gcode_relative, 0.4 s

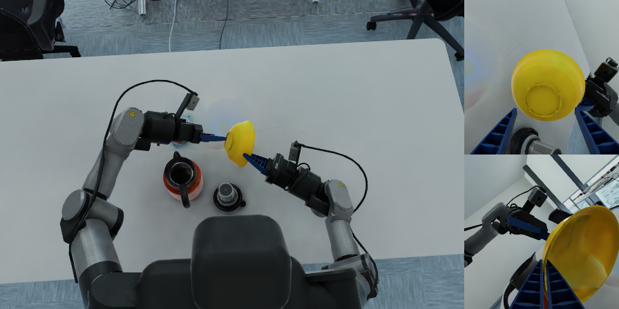R 410 -78 178, 47 87 16, 70 -26 -66, 3. L 469 12 187, 5 -86 -51, -42 -49 77, 72. Camera 36 -15 1363, 31 -1 -95, -4 -100 0

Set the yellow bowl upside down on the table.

T1 G91 G1 X-3.5 Y0.1 Z4.1 A4.3 B2.5 C-1.9 S0.0
T2 G91 G1 X-2.9 Y-3.9 Z0.8 A-1.4 B0.7 C0.1 S72.4
